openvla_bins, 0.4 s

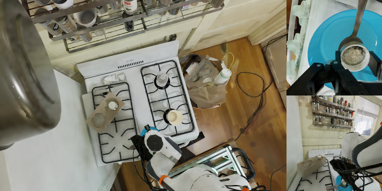R 50 232 1155, 0 11 99, -50 -86 9, 44. Camera 1232, 0 -11 -99

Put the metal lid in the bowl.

128 128 128 127 127 128 162
